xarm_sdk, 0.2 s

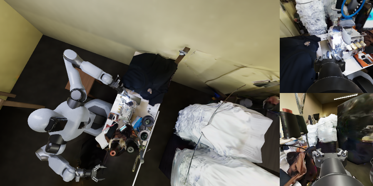R 413 -331 242, 92 26 -29, 26 -97 -2, 90. L 312 390 131, 65 -18 -74, -26 -96 1, 32. Camera 532 215 1549, -7 17 -98, 94 35 0
right.set_servo_cartesian([412.9, -331.3, 241.5, -175.7, -73.0, 10.9])
right.set_gripper_position(850)
left.set_servo_cartesian([312.2, 390.4, 130.8, 179.5, -42.1, -14.9])
left.set_gripper_position(299)

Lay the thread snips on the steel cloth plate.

left.set_servo_cartesian([286.0, 416.5, 166.5, 179.6, -43.2, -15.0])
left.set_gripper_position(572)
